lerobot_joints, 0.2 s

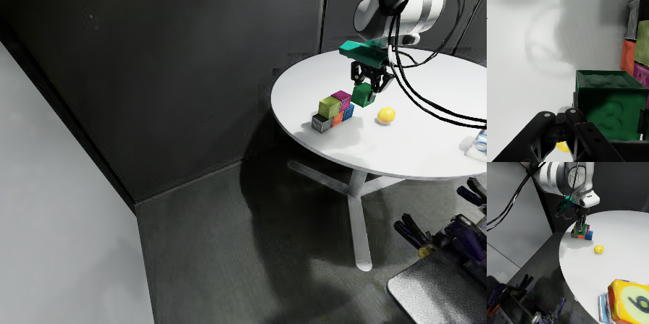R joints 7 40 -15 -104 18 142 65, 652 -86 150, 4 2 -100, 99 12 4, 49. Camera 134 551 614, 67 -23 -70, -43 -90 -11
{"j1.pos": 6.6, "j2.pos": 39.9, "j3.pos": -15.3, "j4.pos": -103.7, "j5.pos": 17.7, "j6.pos": 142.5, "j7.pos": 64.9, "grip.pos": 55}

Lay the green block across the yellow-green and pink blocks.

{"j1.pos": 7.9, "j2.pos": 44.4, "j3.pos": -16.3, "j4.pos": -92.7, "j5.pos": 15.1, "j6.pos": 134.0, "j7.pos": 69.4, "grip.pos": 10}
